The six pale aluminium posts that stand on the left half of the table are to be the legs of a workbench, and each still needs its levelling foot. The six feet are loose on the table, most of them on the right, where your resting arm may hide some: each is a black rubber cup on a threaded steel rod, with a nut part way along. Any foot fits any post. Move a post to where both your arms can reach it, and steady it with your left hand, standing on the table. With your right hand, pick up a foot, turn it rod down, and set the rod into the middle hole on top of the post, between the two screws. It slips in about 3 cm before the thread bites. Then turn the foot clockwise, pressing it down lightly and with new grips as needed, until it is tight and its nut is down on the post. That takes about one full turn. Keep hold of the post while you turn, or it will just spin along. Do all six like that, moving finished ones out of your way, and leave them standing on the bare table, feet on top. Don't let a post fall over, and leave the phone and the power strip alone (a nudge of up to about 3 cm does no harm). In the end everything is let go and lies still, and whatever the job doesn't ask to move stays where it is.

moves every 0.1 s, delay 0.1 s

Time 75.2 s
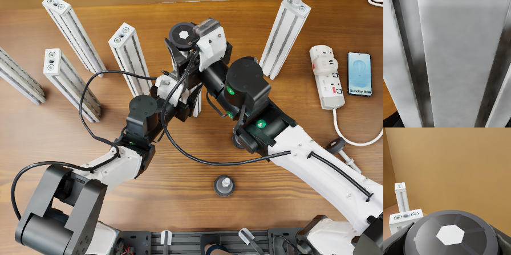C571 R489633348446499584584501554057 L495681347557519580581501442060

R514505503499528499490
R512505503499528498490
R511504504499528498490
R510504503500527498490
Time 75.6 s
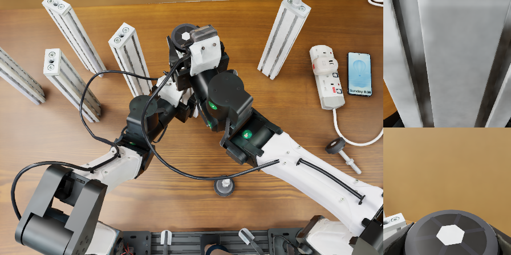C571 R491633348465499594594502535057 L496681347558519579581502441060

R510504502500527498490
R500500500500500500490
R500500500500500500490
R497501498
